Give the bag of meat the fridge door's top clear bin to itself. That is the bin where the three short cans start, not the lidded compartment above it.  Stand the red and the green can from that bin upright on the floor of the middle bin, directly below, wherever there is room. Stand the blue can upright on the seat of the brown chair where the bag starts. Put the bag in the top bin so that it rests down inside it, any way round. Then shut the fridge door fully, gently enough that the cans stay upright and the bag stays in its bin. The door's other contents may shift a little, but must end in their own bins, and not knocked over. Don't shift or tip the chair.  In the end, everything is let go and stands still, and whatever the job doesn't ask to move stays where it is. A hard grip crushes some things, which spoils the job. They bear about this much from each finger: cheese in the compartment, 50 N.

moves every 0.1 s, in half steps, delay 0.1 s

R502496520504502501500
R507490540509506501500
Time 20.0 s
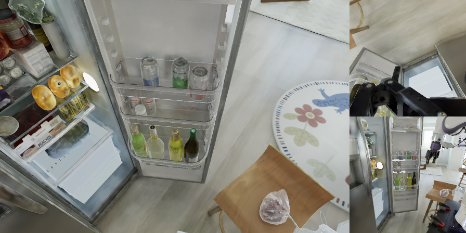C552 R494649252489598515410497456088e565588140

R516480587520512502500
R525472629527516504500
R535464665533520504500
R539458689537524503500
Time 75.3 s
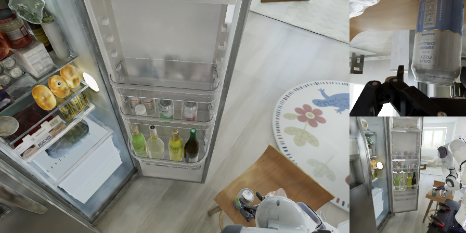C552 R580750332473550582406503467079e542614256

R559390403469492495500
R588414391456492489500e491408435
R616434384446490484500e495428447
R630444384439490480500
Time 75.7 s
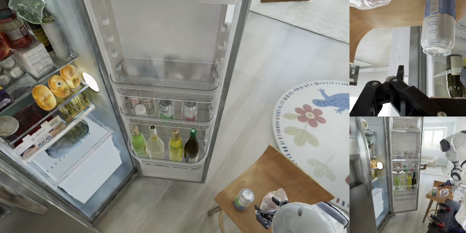C552 R593736318473564572408504462079e541601249

R630456388438490478500
R631462398439490476500
R614468418447490480500
R600476432452492482500
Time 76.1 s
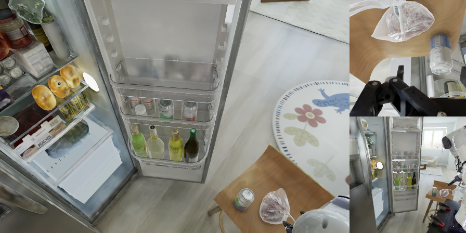C552 R613729302478584549410502455079e541596245

R576486450461494485500
R559496462468496487500e500514513
R538504475476498491500e498514513
R523508486482500495500
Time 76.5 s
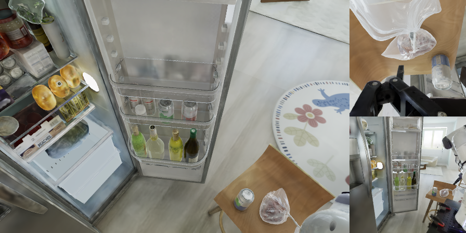C552 R621726296481591538412502452079e541596244

R516508491486500496500
R515506493489502497500
R515506493491502497500
R513504494491502497500
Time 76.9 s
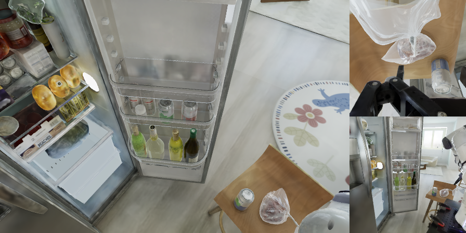C552 R622726295482592536412501452079e541597245

R511504496491500499500
R508502498494500500500
R506502498
hold
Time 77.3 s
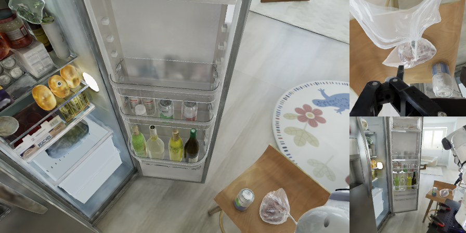C552 R623727295483593532412500453079e541598246

hold
hold
R496498501
R496498501
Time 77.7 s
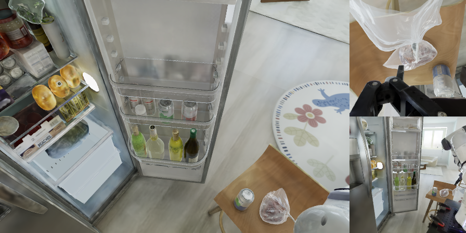C552 R624727295483593532412500453079e541598246

R496498501
R496498501
R496498501
hold
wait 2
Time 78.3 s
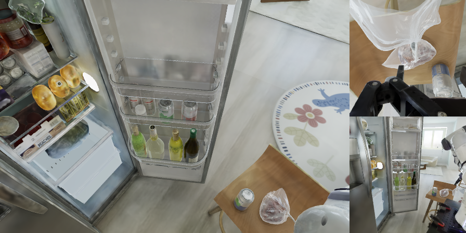C552 R623727295482593532412499453079e541598246

hold
hold
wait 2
R499516509502498499464
R499532515502496499464
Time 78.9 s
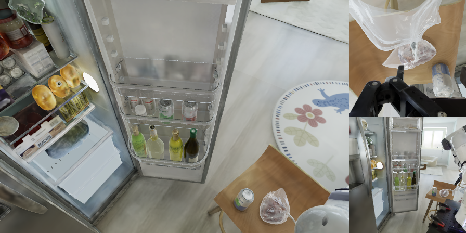C552 R623727295482593532412499453076e542599246

R500574532502494499468
R502610546501490497477
R505634553501490497486
R506648551499492496495
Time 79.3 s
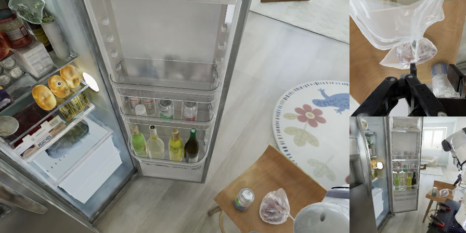C552 R621735300479592533414499449043e544604250

R506638544498494494500
R504624539498496494500e523590545
R506598532500498494500e519570532
R509576527502500493500
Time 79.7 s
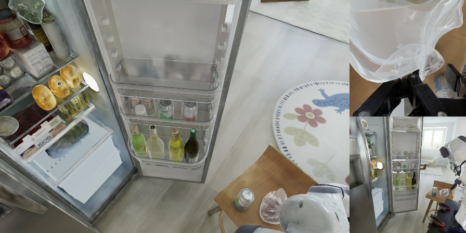C552 R619753305477593530416497447043e547615256

R513548519504502492500
R514530512503502491500
R515520506501504491500
R512516504502504493500
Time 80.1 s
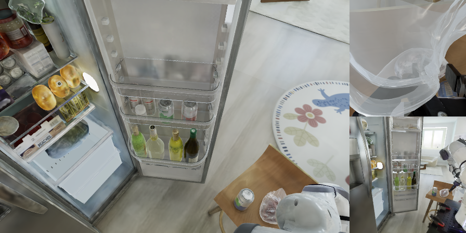C552 R620756307477592531416497446043e549619258

R509516503502504493500
R509518501502504493500
R506516500500502494500
R504514499
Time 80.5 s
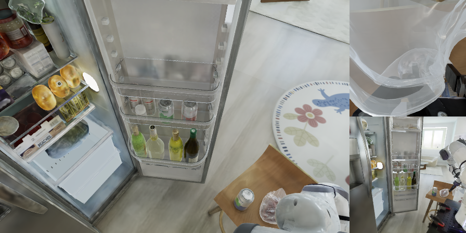C552 R621757307480593532415499448043e549620258

R501508497
hold
hold
R501496502
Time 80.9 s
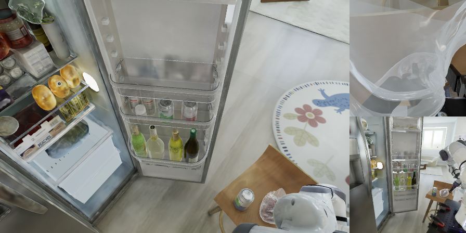C552 R621759307481593531415500448043e548621259

hold
hold
hold
hold
R500498500500500500460
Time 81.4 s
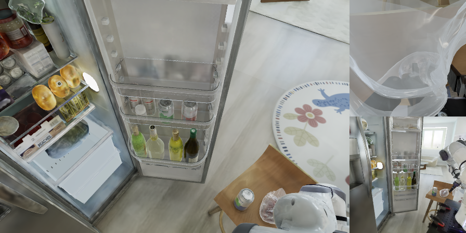C552 R621759307481593531415500447043e548621259

R500498500500500500460
R500498500500500500460
R500498500500500500469
R500498500500500500478
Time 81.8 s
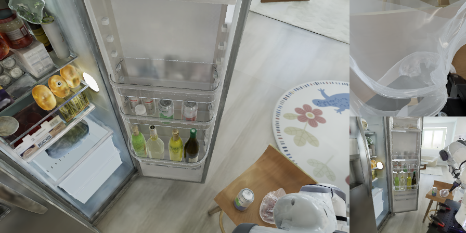C552 R621759307481593531415500447013e548621259

R500498500500500500487
R499498498500500500491
R500498500500500500491
R499498498500500500491
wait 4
R496480506
R490464514
R483432525
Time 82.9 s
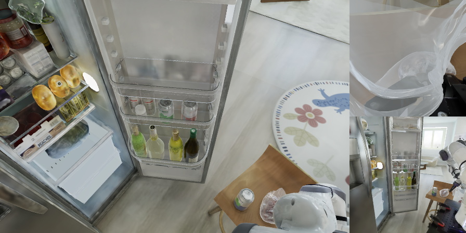C552 R621758307481593531415501447009e547620258

R475404533
R472362530
R470326523502502506491
R468298511502504508491e478356415
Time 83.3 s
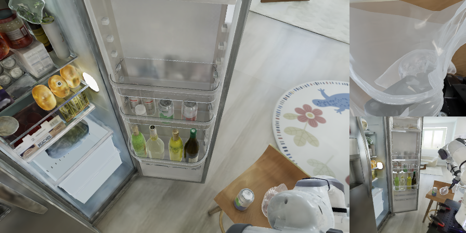C552 R621746313485594530416504446009e543614256

R465284501504504511491e485346396
R446282501507506515491
R430284506509510516491
R398298517512514517491
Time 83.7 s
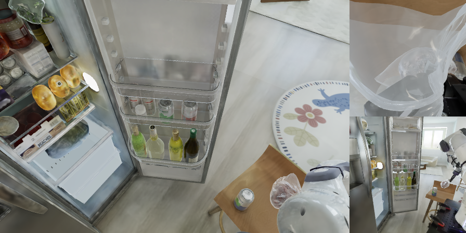C552 R621717316487594531415505448009e538598245

R375314529514518518491
R352334538517520520491e494376329
R346346544518524517491e518388317
R349358545520524517491
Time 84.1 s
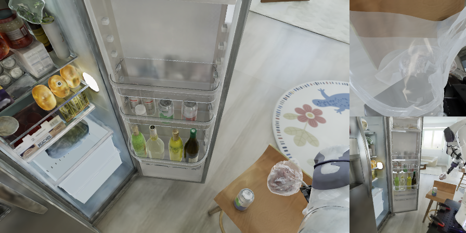C552 R605693322487592538410505457009e534582227

R352360544520524517491
R358368542521522518491
R390402532521516520491
R388398537525514524491
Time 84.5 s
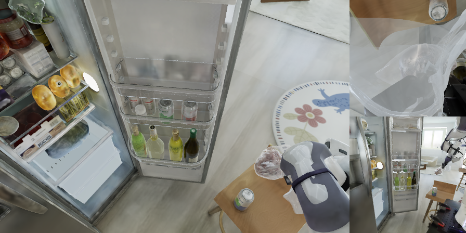C552 R588677329493590542405507468009e540573208

R384382544528518520491
R373358556526522517491
R360344567527524510491
R356342568524524509491
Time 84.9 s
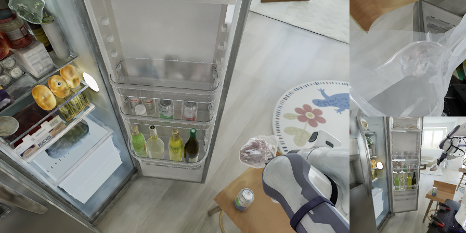C552 R570663335490585551402502478009e550571196

R359350565523524505491
R363354564520526502491
R368358565517526501491
R368358566517526501491
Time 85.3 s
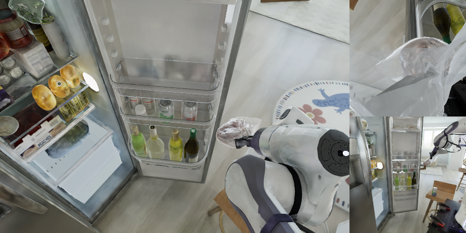C552 R547645344494580559401500489009e547570192

R369362568515526499491
R369370570512528498491
R369376575510528497491
R368380579509528495491
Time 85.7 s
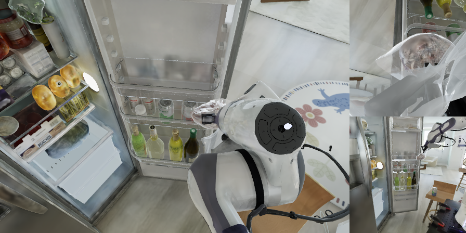C552 R524628350498576565400499499009e542570194

R371384582509528495491
R374386585509528495491
R390398580509526495491
R402406574508524493491
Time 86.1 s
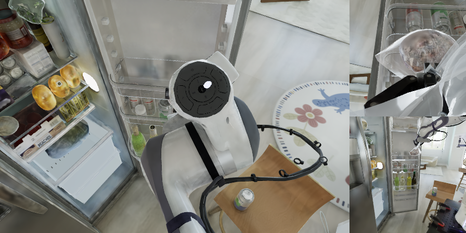C552 R504614358505575567400498509009e534571201

R430424561506520494491
R450438552506516494491
R477454539506512494491
R495464531506510494491
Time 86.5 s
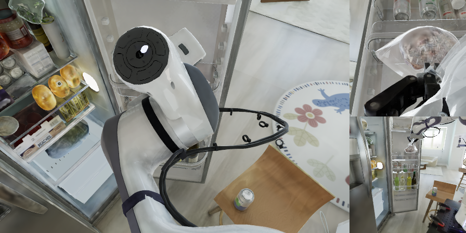C552 R493607364508574567401498514009e529573208

R503472522504508494491
R506474517504508494491
R507474515503508495491
R506476513503508495491
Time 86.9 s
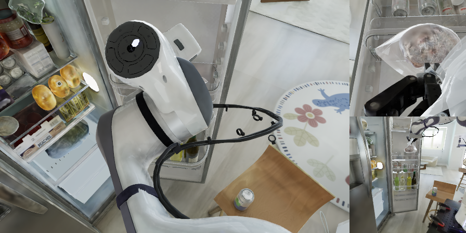C552 R493607365510573567401499516009e527573210

R504478511503506495491
R501486508
R497494505
R496500501
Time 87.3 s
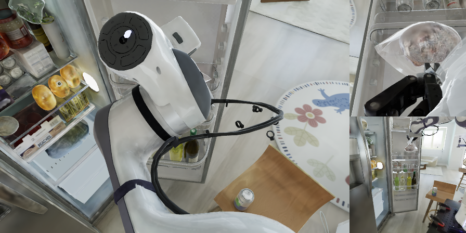C552 R494604366513572568402500519009e526574211

R496502499
R499502496
R501502496
R501500496
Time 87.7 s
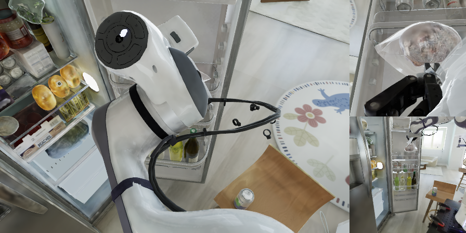C552 R493604367513572568402501519009e525575213

R501500496
R499500515
R497500537
R495498580
R492500623
R487504647
R485508659
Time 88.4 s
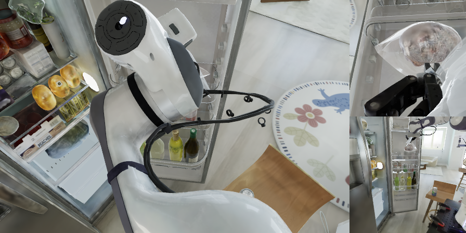C552 R493603376514572567402500520009e521580221

R480528639
R477544615
R475562578500494500491
R478576549499494503491
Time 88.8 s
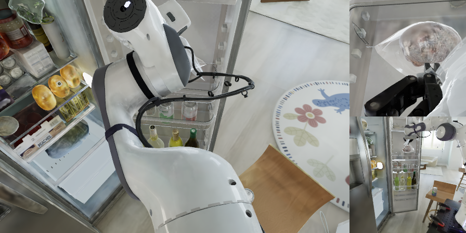C552 R490610392515573567402501520009e515591236

R482584529497494503491
R486584521499496504491
R490574516501496504491
R494568508504496505491
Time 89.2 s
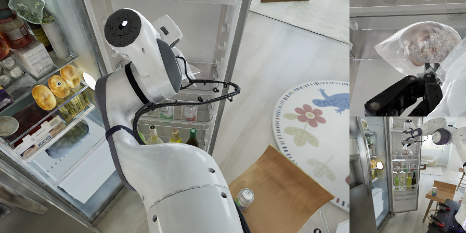C552 R487623395515574565402503519009e513596240

R501558502508498504491e508482485
R506550498510498505491
R510542492509498503491
R508538487508498504491
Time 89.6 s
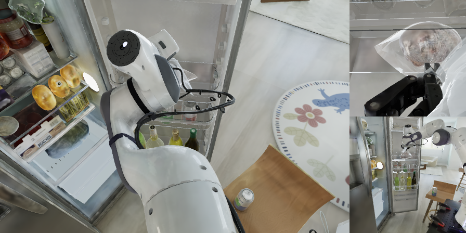C552 R486631397515572568402502519009e512596240

R509522482506498504491
R510514480
R511512482
R511512482
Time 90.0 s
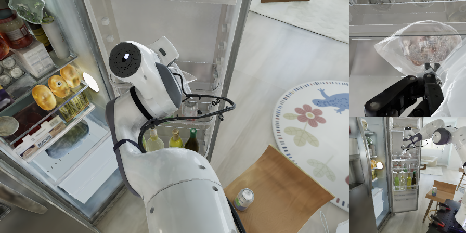C552 R486633397514570570402502519009e513595239

R510512484
R510512484
R510512484
R510514486
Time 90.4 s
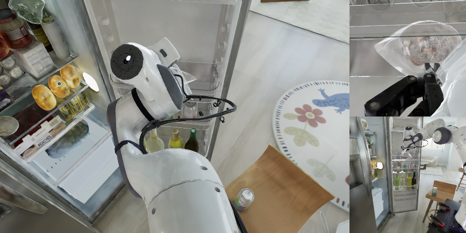C552 R486632397513570570402500518009e513594238

R510514491
R506514494
R504512499
R502512499
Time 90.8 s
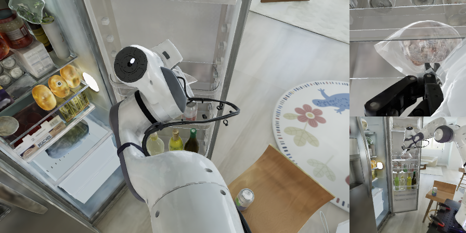C552 R487633395512570570402499518009e514592237

R501510502
R501510502
R501510502
R501510502
R501510502
R501510502
R501510502
R501510502
R501510502
R501510502
R501510502
R501510502497502499535
R501508502497500499535
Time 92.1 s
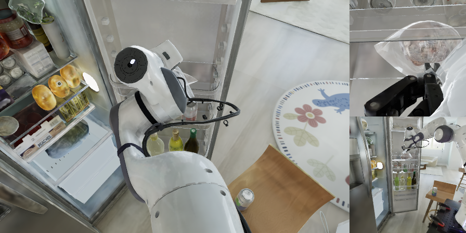C552 R487633395512570570402500518010e514592237

R501508502497500499533
R499496504502500499524
R499488504503500501516
R499482504503500501507
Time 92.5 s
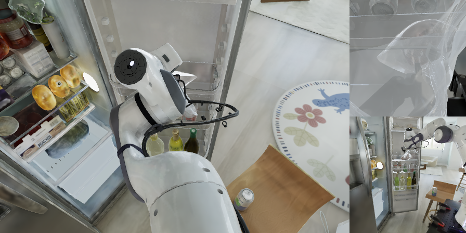C552 R487636395514572569402501518044e514593237

R497484505
R497488503
R498494501
hold
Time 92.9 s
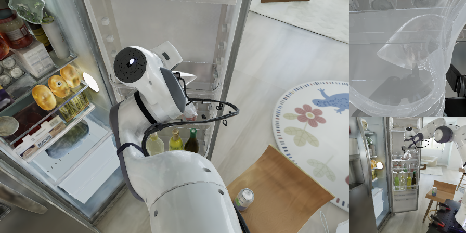C552 R487634395513571570402500518044e514593237

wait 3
R498484488
R496468476
R498442456
R503422438
